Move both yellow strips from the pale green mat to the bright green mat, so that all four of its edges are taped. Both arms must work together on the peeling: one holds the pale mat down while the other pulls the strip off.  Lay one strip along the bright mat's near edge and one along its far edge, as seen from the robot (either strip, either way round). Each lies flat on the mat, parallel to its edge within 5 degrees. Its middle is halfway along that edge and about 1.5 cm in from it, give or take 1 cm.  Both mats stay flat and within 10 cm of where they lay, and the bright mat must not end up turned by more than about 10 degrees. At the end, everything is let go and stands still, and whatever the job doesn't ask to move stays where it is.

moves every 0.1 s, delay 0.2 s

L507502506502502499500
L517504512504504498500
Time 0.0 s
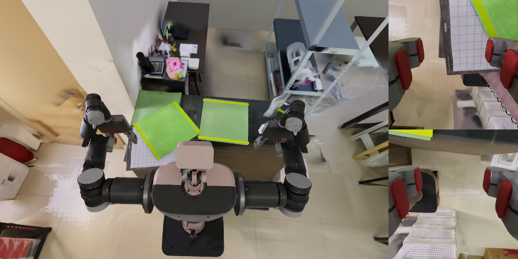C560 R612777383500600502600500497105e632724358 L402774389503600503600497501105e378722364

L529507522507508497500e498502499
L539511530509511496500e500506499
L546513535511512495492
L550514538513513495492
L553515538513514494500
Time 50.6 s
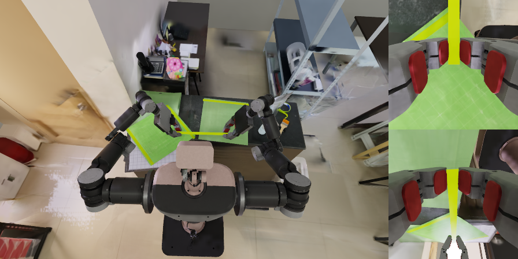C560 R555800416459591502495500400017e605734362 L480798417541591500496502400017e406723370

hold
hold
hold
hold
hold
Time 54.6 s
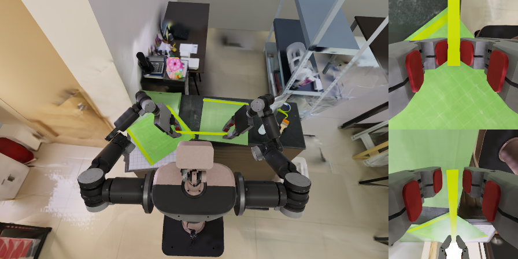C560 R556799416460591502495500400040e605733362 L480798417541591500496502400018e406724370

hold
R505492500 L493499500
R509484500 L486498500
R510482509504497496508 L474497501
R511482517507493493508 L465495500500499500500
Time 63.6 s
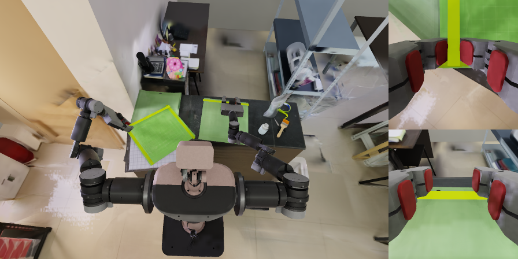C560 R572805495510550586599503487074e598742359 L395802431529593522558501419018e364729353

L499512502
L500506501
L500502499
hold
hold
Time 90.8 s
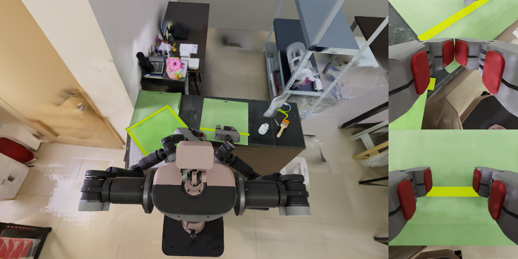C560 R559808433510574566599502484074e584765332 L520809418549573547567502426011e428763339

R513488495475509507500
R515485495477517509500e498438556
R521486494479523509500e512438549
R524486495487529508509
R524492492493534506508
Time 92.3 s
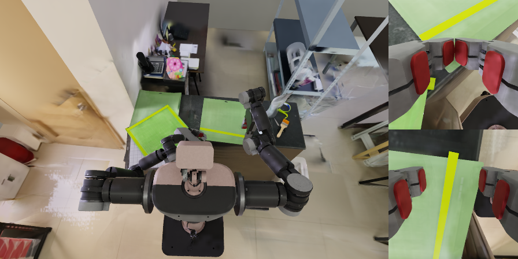C560 R591804418501600496490496401094e592720365 L520809418549573547567502426011e428763339

R502510499
R500503499500501500505
hold
hold
hold
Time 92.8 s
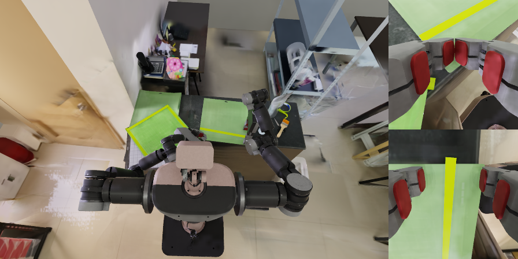C560 R593808417499600495484495401096e595723365 L520809418549573547567502426011e428763339

hold
hold
hold
hold
hold
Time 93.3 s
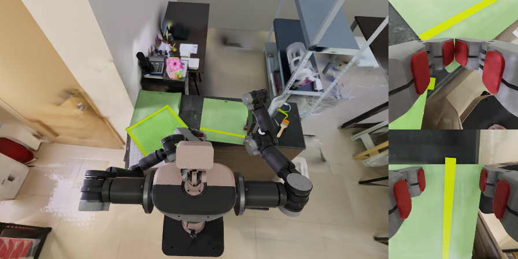C560 R593808417499600495483495401097e595723365 L520809418549573547567502426011e428763339

hold
hold
hold
hold
hold
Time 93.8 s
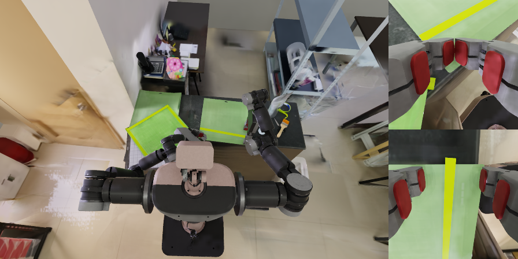C560 R593808417499600495483495402096e595723365 L520809418549573547567502426011e428763339

hold
hold
hold
hold
hold
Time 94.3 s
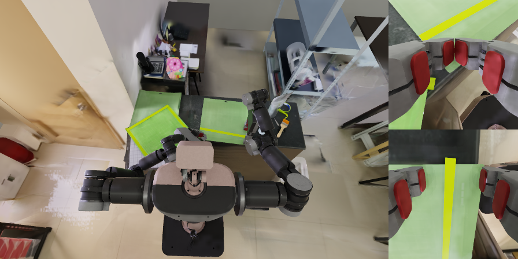C560 R593808417499600495483495402096e595723365 L520809418549574547567502426011e428763339

hold
hold
hold
hold
hold
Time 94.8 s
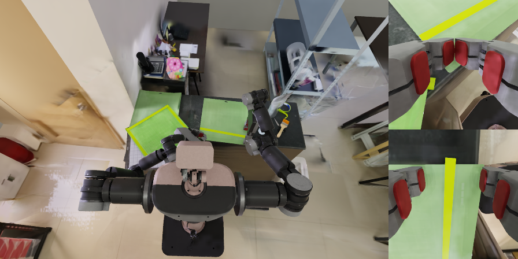C560 R593808417499600495483495402096e595723365 L520809418549574547567502426011e428763339

hold
hold
hold
hold
hold
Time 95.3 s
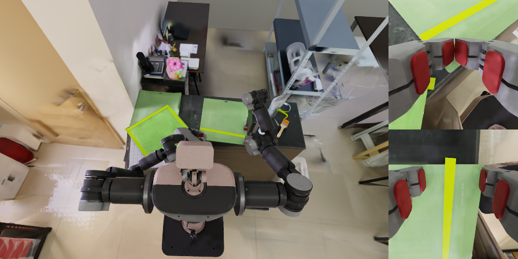C560 R593808417499600495483495402096e595723365 L520809418549574547567502426011e428763339

hold
hold
hold
hold
hold
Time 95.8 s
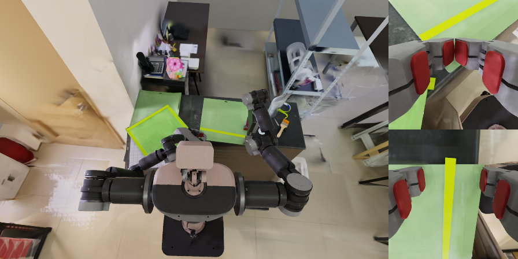C560 R593808417499600495483495402096e595723365 L520809418549574547567502426011e428763339

hold
hold
hold
hold
hold
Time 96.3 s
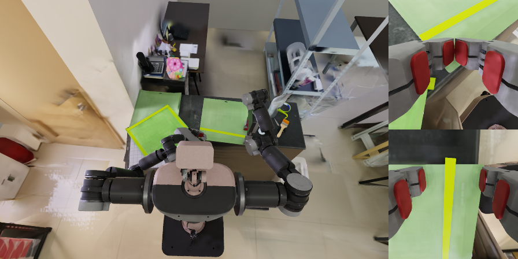C560 R593808417499600495483495402096e595723365 L520809418549574547567502426011e428763339

hold
hold
hold
hold
hold
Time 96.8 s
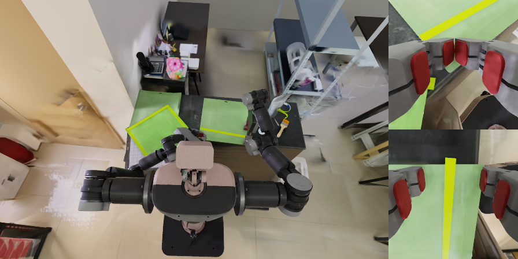C560 R593808417499600495483495402097e595723365 L520809418549574547567502426011e428763339

hold
hold
hold
hold
hold
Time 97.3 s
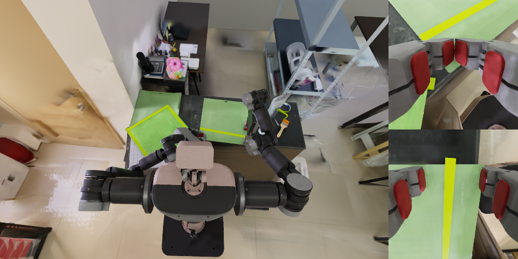C560 R593808417499600495483495402095e595723365 L520809418549574547567502426011e428763339

hold
hold
R500500501500502500477
R500501501500503500477
R500502500500504500474
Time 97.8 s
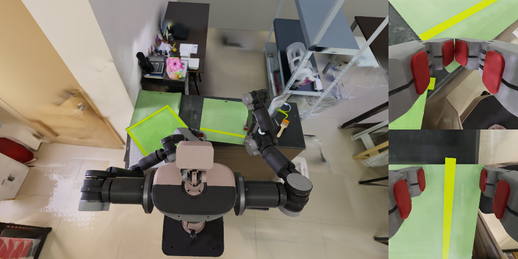C560 R593808417499600495483495402086e595723365 L520809418549574547567502426011e428763339

R499502501500505500478
R499501501500503500509
hold
R499500497
R499500494
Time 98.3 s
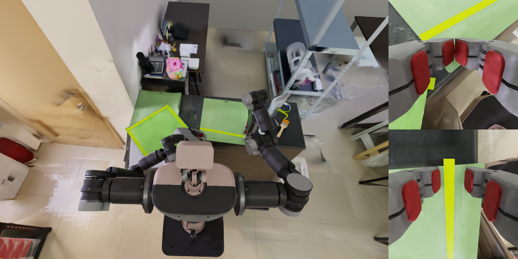C560 R593809417499600495477495403046e595723364 L520809418549574547567502426011e428763339

R498500494
R497500493
R497501493500503500492
R497502494500506500493
R497502492500507500500e501510497
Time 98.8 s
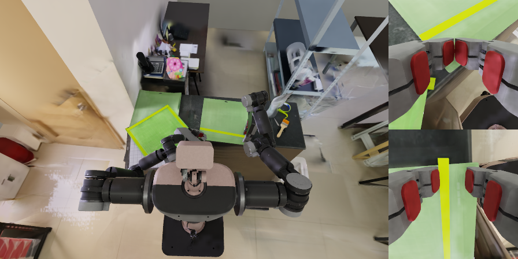C560 R592808414499600495476495403044e594728363 L520809418549574547567502426011e428763339

R496501490500508501500e501512496
R496501490500507500500
R495502490500507500500
R494501490500508500500
R494501489500508500500
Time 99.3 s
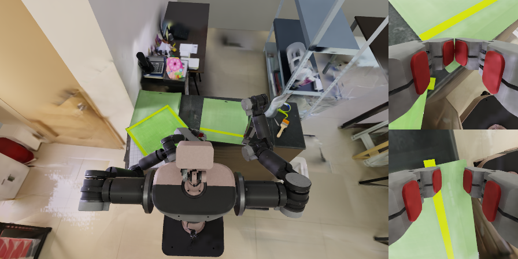C560 R590809409498600496463495407041e592733361 L520809418549574547567502426011e428763339

R496501494500504500500e503506498
R496502495500503500500e505506499
R497501493500505500500
R497501494500505501500
R496502495500504501500
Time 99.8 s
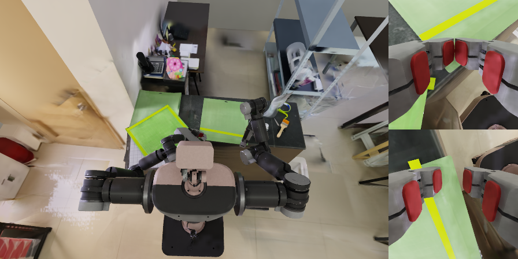C560 R588809405498600496454495411041e590738358 L520809418549574547567502426011e428763339

R496502494499505500500
R495501494500505500500
R497500497
R497500497500502500500e506503500
R497501496500503500500e507504500
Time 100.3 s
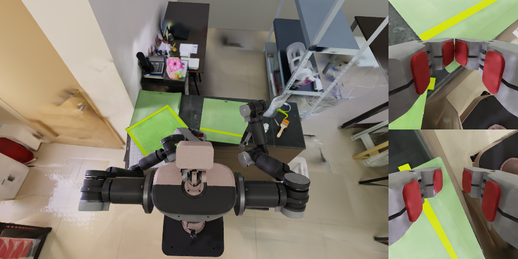C560 R586810402497600496447495415039e588741356 L520809418549574547567502426011e428763339

R498502497500503500500
R498501497500503500500
R497500497500503500500
R497501497500503500500
R498501498500503500500e506503500
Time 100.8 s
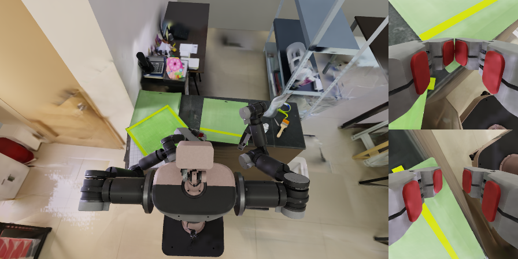C560 R584810400497600496443495418039e589743355 L520809418549574547567502426011e428763339

R498501498e508502501
R499501498500502500500
R499501499
R498500499500502500500
R499500498
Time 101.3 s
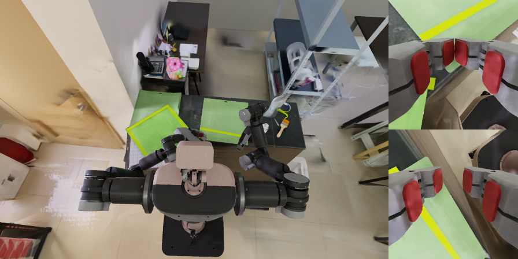C560 R583811399496600497439495421040e590744355 L520809418549573547567502426011e428763339

R499500498499502500500
R498500499500503500500e506501501
R499501499e508502501
R500501498500501499500
R499500498499502499500
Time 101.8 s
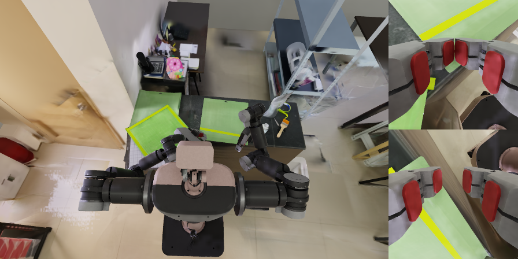C560 R582811398496600497437495423040e590745355 L520809418549573547567502426011e428763339

R498501498499503500500
R498501498
hold
Re507502501
Re507501501
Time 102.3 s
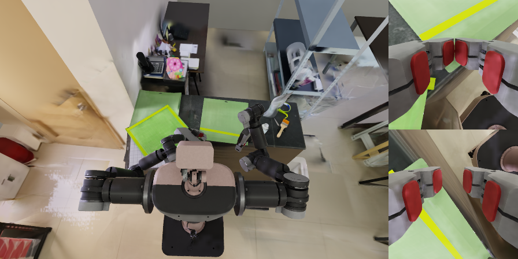C560 R582811398497600497435496424040e591745355 L520809418549573547567502426011e428763339

hold
hold
hold
hold
R500499500
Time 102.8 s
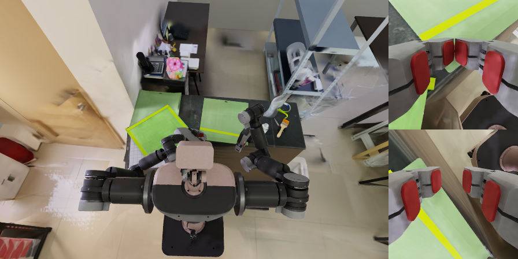C560 R581811397497600496434495425040e592745355 L520809418549573547567502426011e428763339

R500498500
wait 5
R502493503500498500500
R503487506500496500500
R511486522501487500506
R518487535501477500506
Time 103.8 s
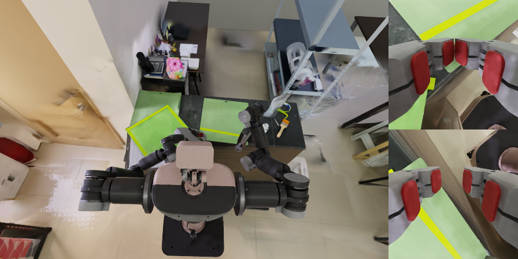C560 R582809397497600496436495423040e593742356 L520809418549573547567502426011e428763339

R522494540500475500500
R522501540500475500505
R517505526500484499507
R509509511500494499500
R504505504
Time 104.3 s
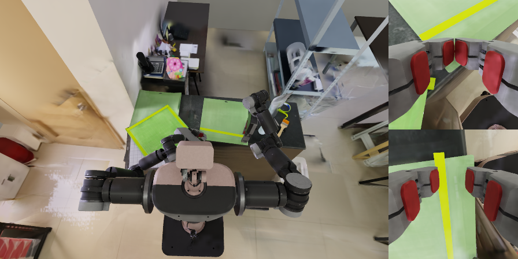C560 R591806415498600495472495404049e603726365 L520809418549573547567502426011e428763339

hold
hold
hold
hold
hold
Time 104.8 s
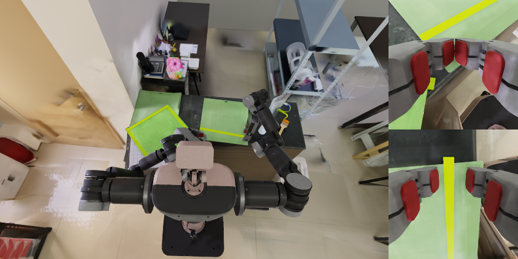C560 R592808417499600495476495403050e604724365 L520809418549573547567502426011e428763339

hold
hold
hold
hold
hold
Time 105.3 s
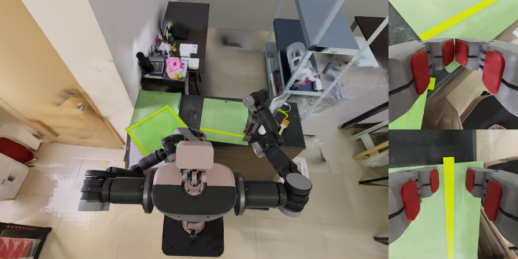C560 R592808417499600495476495403050e604724365 L520809418549574547567502426011e428763339

hold
hold
hold
hold
R500501500
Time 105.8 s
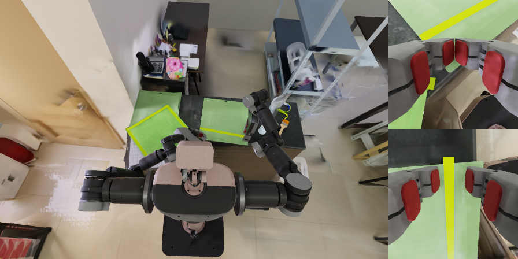C560 R592808417499600495476495403049e604724365 L520809418549574547567502426011e428763339

R500502500500499500500
R500502500
R500502500
R500502500
R500502500500500500505
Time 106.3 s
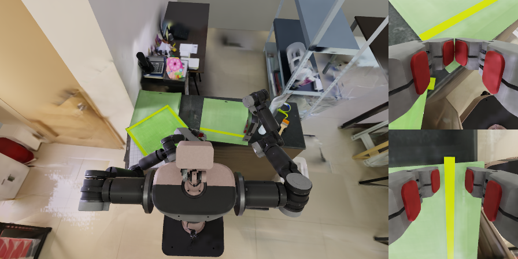C560 R592808417499600496477496403048e604724365 L520809418549574547567502426011e428763339

R500502500
R500503500
R500502500
R500502500
R500502500
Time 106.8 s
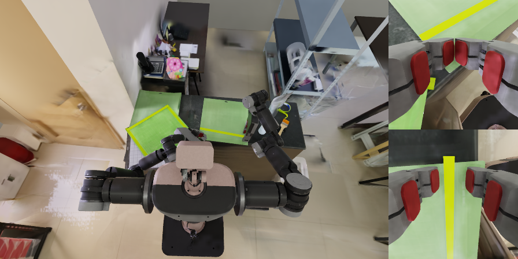C560 R592809417499600495477495403050e604724365 L520809418549574547567502426011e428763339

R500502500
R500502500
R500503500
R500502500
R500502500
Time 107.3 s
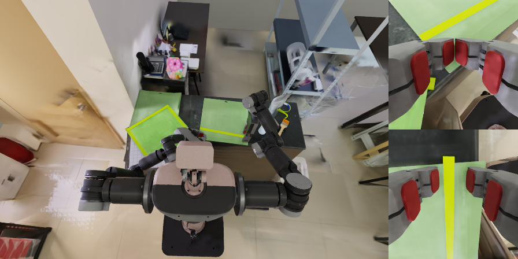C560 R592810417499600496477495403050e604725365 L520809418549574547567502426011e428763339

R500503500
R500500500
hold
R500499500
R499498500
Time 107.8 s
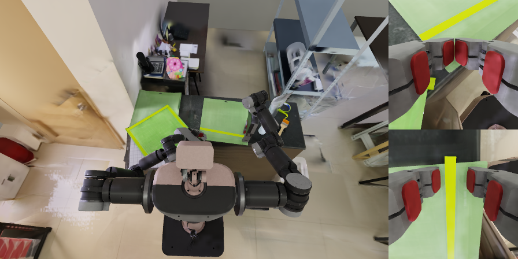C560 R592810418499600496477496403050e604725365 L520809418549573547567502426011e428763339

R499498500
hold
hold
hold
hold
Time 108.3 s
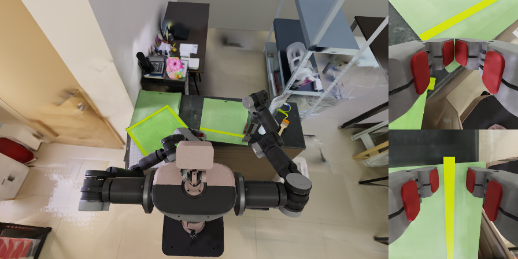C560 R592810417499600495477495403051e604725365 L520809418549573547567502426011e428763339

hold
hold
hold
hold
hold
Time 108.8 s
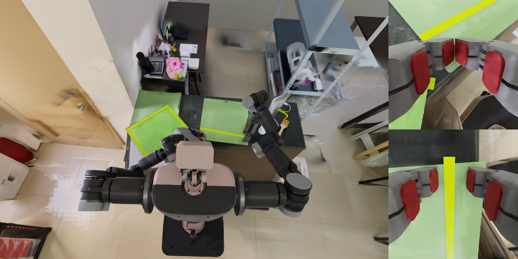C560 R592810417499600495477495403052e604725365 L520809418549574547567502426011e428763339

R500501500
hold
hold
hold
hold
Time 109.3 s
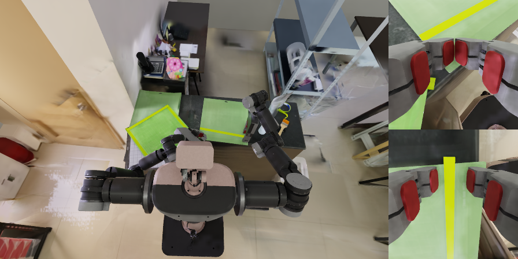C560 R592810417499600495477495403053e604725365 L520809418549574547567502426011e428763339

hold
hold
hold
hold
hold
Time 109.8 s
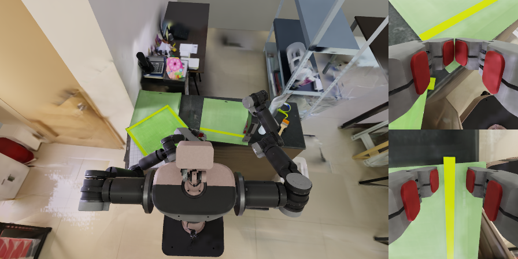C560 R592810417499600495477495403052e604725365 L520809418549574547567502426011e428763339

hold
hold
hold
hold
hold
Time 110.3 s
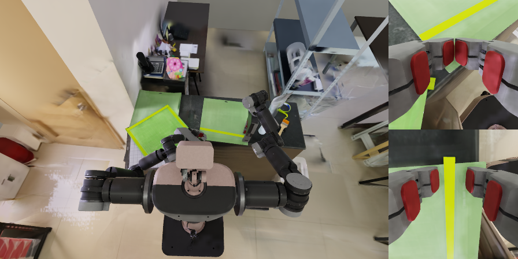C560 R592810417499600495477495403051e604725365 L520809418549574547567502426011e428763339

hold
hold
hold
hold
hold
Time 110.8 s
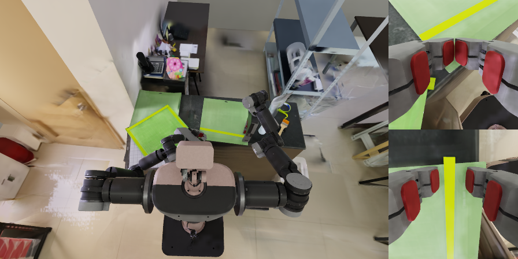C560 R592810417499600495477495403050e604725365 L520809418549574547567502426011e428763339

hold
R499503497
R499503494
R498502492
R498501492
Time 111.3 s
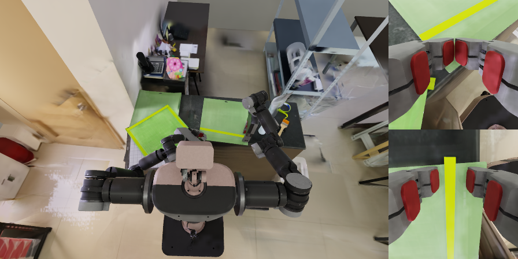C560 R592810417499600496477496403052e604726365 L520809418549573547567502426011e428763339

R498501493500503500490
R498502494500507500490
R497502492500507500500
R496501489499507501500
R495501489499507501500
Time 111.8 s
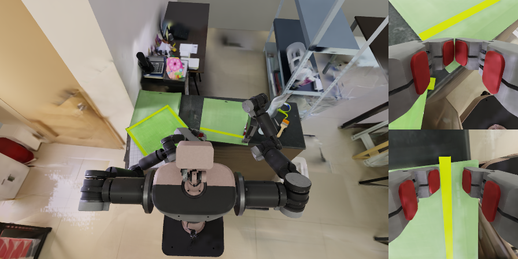C560 R591811414499600497471497404040e603732363 L520809418549573547567502426011e428763339

R495501489500507500500
R491503484500508500500e493517492
R492502487500507500500
R493502489500506501500
R494501491500506501500
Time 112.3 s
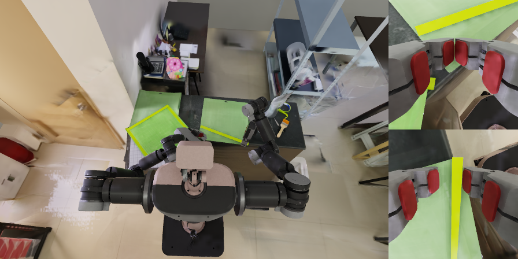C560 R589811408499600497458496410040e601737360 L520809418549573547567502426011e428763339

R496501494499505500500
R494504489498505500505e493506496
R495501491500504500500
R495500493500504500500
R497501496
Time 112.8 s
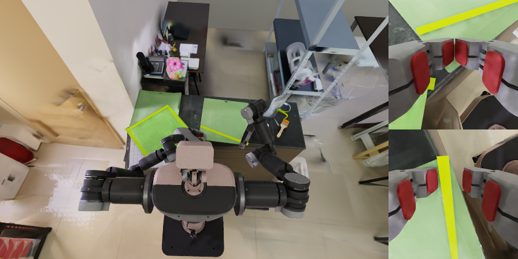C560 R587811404498600497449496414041e599741358 L520809418549573547567502426011e428763339

R498500497500503500500
R497500496500504500500
R496501495500503500500
R497500496500503500500
R497500496
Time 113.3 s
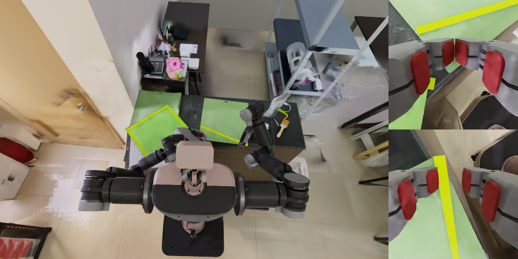C560 R585811401498600497444496417039e596743357 L520809418549573547567502426011e428763339

R497501497500502500500
R498501497500503500500
R498500497
R498500498500502500500
R498501498
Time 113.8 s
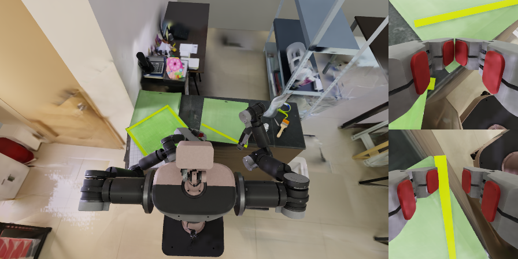C560 R584811400498600497440497420040e595744356 L520809418549573547567502426011e428763339

R498501497499502501500e504501500
R498500497e505501501
R499500498500502500500
R499500498
R499500498500501500500
